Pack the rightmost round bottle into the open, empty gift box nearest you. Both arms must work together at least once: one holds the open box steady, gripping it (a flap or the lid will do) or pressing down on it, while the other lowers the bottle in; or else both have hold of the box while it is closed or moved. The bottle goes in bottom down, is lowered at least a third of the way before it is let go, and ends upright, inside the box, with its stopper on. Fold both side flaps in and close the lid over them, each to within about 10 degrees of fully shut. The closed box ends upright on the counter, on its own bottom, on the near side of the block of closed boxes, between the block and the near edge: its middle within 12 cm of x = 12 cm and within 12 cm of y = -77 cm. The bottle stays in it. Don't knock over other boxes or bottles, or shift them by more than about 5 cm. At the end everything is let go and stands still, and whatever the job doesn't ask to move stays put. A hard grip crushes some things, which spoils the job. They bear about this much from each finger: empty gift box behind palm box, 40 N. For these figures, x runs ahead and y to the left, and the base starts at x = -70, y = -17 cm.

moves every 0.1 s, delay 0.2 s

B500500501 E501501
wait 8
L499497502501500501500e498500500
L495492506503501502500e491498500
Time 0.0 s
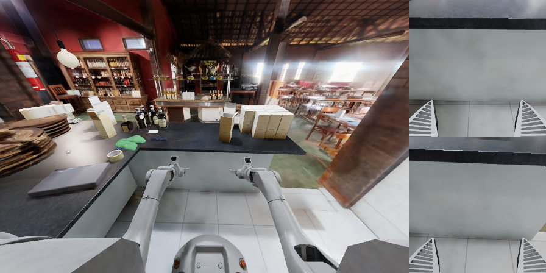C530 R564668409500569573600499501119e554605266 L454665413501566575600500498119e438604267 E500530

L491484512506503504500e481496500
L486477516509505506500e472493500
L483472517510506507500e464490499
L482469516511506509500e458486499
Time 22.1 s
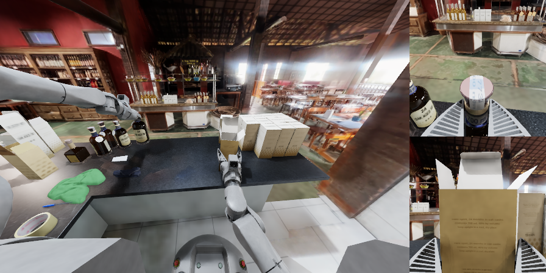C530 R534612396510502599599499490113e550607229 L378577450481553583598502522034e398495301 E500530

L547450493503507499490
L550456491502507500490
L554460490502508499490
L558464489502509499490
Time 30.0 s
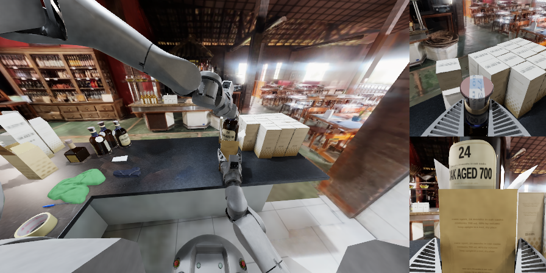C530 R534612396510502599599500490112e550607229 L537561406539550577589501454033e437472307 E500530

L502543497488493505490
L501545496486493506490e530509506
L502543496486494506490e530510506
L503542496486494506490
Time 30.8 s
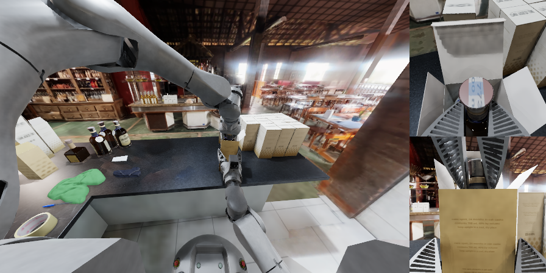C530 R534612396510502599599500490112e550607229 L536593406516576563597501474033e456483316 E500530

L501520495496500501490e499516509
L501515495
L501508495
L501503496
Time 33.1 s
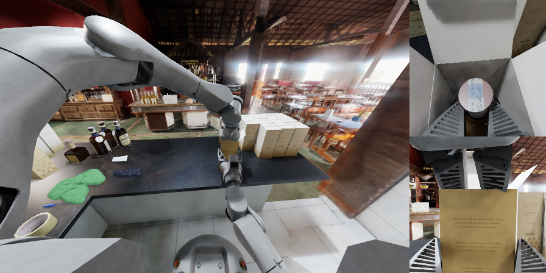C530 R534612396511502599599500489112e550607229 L536605406513581557597501476033e459491321 E500530

L500500499500500500513
L497500500
L497500500
L497501500
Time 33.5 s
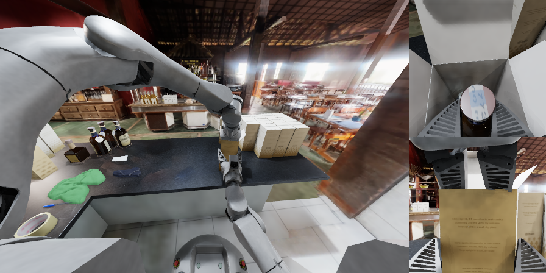C530 R534612397511502599599500489112e550607229 L537605406514581557597500475045e459491321 E500530

L498501499
L497494495
L496488491
L496480486
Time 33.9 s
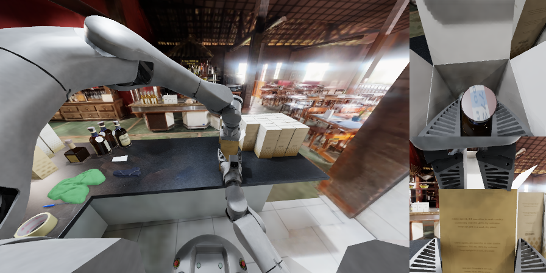C530 R534612396510502599599500490112e550607229 L536604406514581557597501475045e458489320 E500530

L496476483
L496471480503501499500
L495468478506503498500
L496469479508504497500
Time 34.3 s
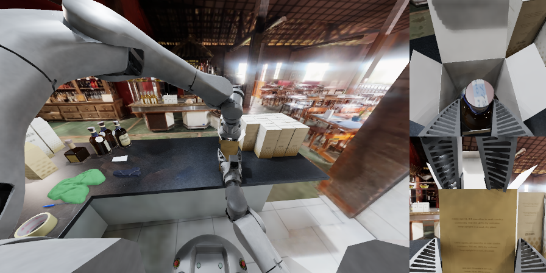C530 R534612396510502599599500490112e550607229 L535596400514580558597501475045e454484317 E500530

L496472482509504497500
L497483490505502498500
L498493497
L500497500
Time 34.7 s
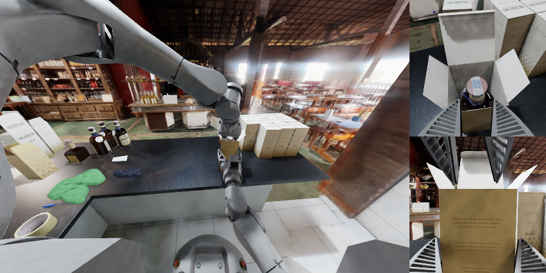C530 R534612396510502599599500490112e550607229 L533587393519574564596501471045e448478314 E500530

hold
hold
R500499498 L513498494503502499472
R500499497 L526497489506503499472
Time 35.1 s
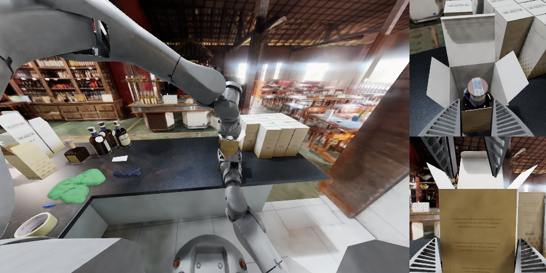C530 R534612396510502599599500490112e550607229 L533586393519574565596501471045e448477313 E500530

R499499491501500500514 L541498483508503498471
R498499486501500499508 L549499480509504498487e546500493
R497500478500500499506 L554504485505503499500e553503491
R497500474 L556505492502502500500
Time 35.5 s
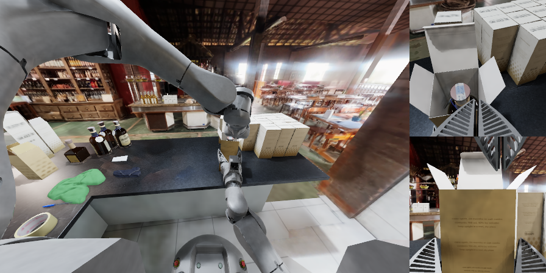C530 R534612394510502599599499490117e551607227 L547584388524566571595501468000e457478313 E500530

R498500476 L547506507
R498500480 L533513515
R498500488 L519514524
R499500494 L510514528
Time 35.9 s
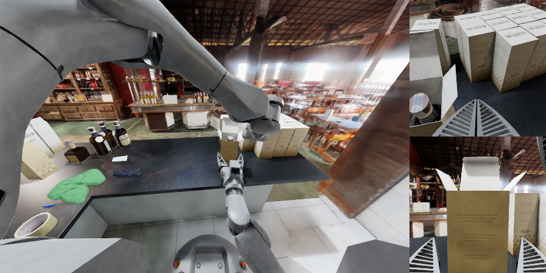C530 R533612387510502599599499490118e552605221 L563585390525564573594501467000e471481311 E500530

R500499498 L492509519
R500499498 L478505508
R499499498 L470495504
L469484505
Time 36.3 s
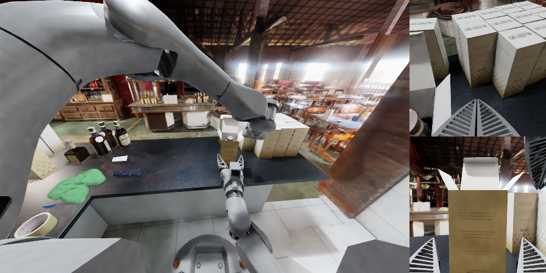C530 R533612385510502599599499490118e552604219 L564589398525565572594502467000e473486313 E500530

L465486506
L466488506
L467499506
L469507505
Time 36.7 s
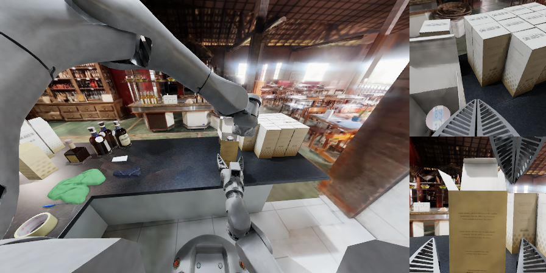C530 R533612385510502599599499490118e552604219 L551586400525565572594501467000e463481314 E500530

L479511503
L488511502
L496508500
L499505499
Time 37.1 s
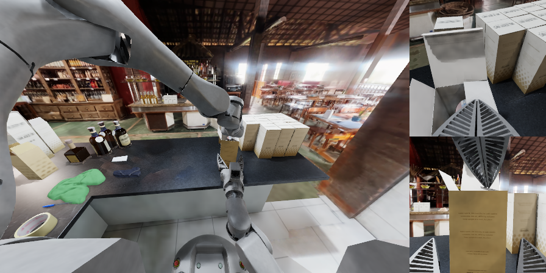C530 R533612385510502599599499490118e552604219 L540589403524565572594502467000e456480314 E500530

L499496496500502499500
L496490492500503499500e492488491
L481488485501506500500e477481486
L468489478501508500500
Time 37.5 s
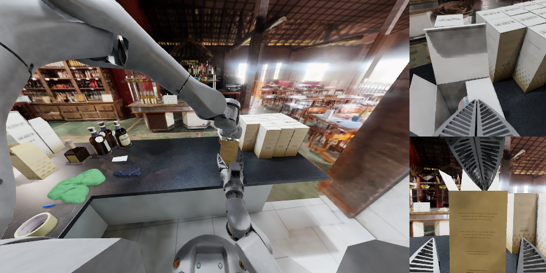C530 R533612385510502599599499490118e552604219 L539589401526565572594501465000e453479314 E500530

L458492479500509499500
L455492483500509499500
L453494497500509499500
L454494510500509499500
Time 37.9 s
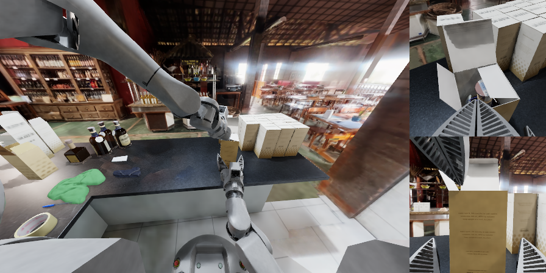C530 R533612385510502599599499490118e552604219 L525587394533565568589502455000e440473309 E500530

L471498525500505499500
L489501534
L503506529
L510508521
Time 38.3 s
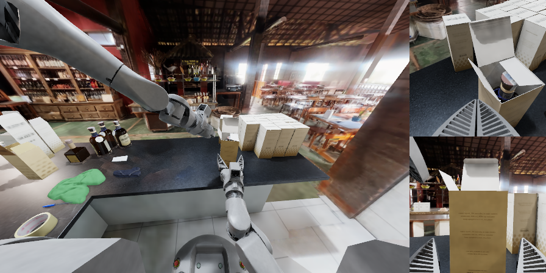C530 R533612385510502599599499490118e552604219 L511586400540564565585501447000e427472304 E500530

L521500506
L528494495
L532494492
L533498493
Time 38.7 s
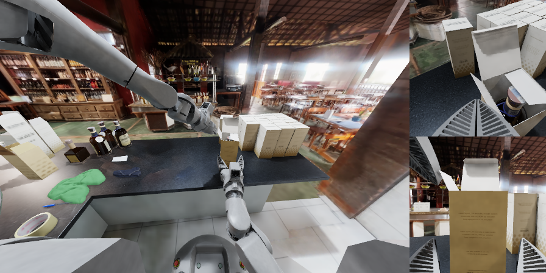C530 R533612385510502599599499490118e552604219 L517586406541564565585500447000e432474308 E500530

L531508493
L528516494
L519518496
L512517497
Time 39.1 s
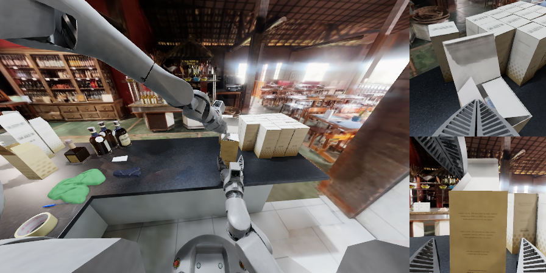C530 R533612385510502599599499490118e552604219 L529585404541564565584501447000e439474310 E500530

L505510498
L503504499
L496492500500502500500
L491484500
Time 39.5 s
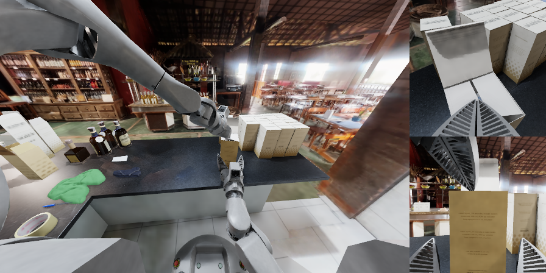C530 R533612385510502599599499490118e552604219 L533590403540565565584501447000e443477312 E500530

L482480500501505501500
L478480499501507500500
L485487499500504500500
L495493500
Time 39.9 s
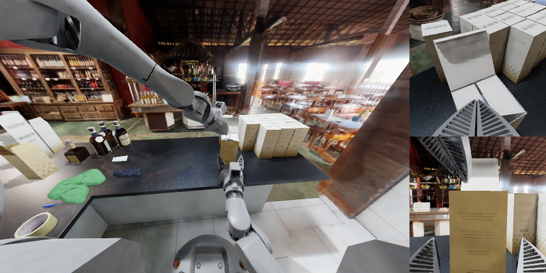C530 R533612385510502599599499490118e552604219 L529585403543565563582501442000e439474310 E500530

hold
hold
hold
R499501500500500496500 L496501506501505498500
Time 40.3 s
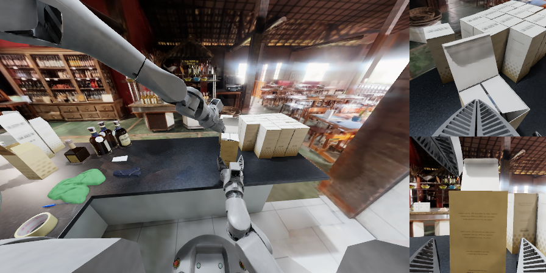C530 R533612385510502599599499490118e552604219 L526582403545565562580501441000e434473308 E500530

R497502500499501491500 L491501513503509496500
R495505501498501485500 L483504523505513494500
R495506503498501482500 L483503528506516492500
R495507503497501480500 L486504538506516492500
R495506502497501480500 L493505544506516492500
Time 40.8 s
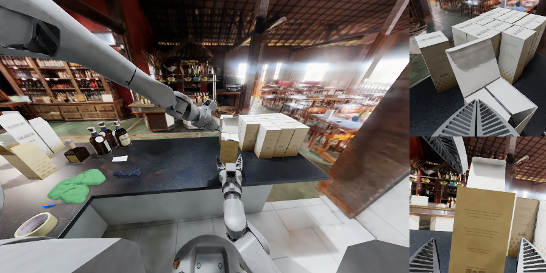C530 R531613384512502599598484489118e552605220 L523582409558558557570501428000e430478311 E500530

R496505502498502480500 L500509549505515493500
R496506503498502481500 L505512550504515494500
R496506503497502481500 L514514544502511497500
R497505503497502480500 L520517537500506499500
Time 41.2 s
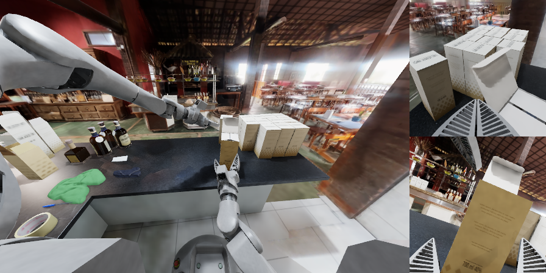C530 R528616384514502599588454488118e553606223 L522581429578545544549501413000e433497322 E500530

R496506503498501480500 L527515523499503500500
R495508504498501481500 L528513514499502501500
R493510504497501481500 L522506496
R492511505497500480500 L514501483
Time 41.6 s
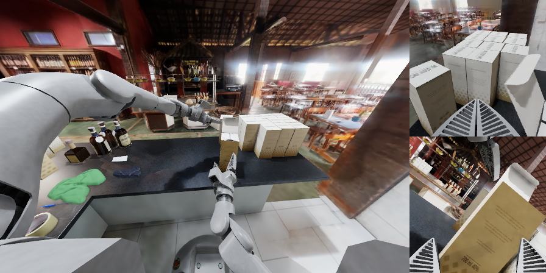C530 R526619385516501599572432489118e553607227 L530584441580544540544501410000e444511329 E500530

R492511505497500480500 L504493474
R492511505497501480500 L497488471
R492511505497501481500 L497487466500498501500
R493511505497501481500 L498487464499495502500
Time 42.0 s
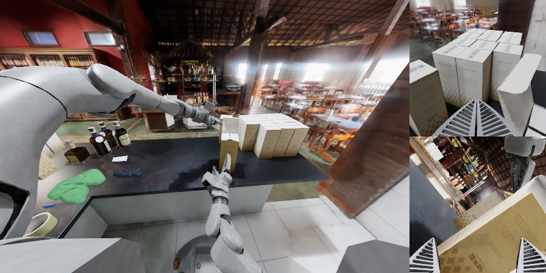C530 R522623385516501599554416492118e553608231 L534584433580545539544500410000e444507328 E500530

R493510505497501480500 L502490462498494504500
R493510505497501480500 L504495462497493506500
R494509506498501481500 L505502464496493507500
R494509506498501481500 L506507466496493507500
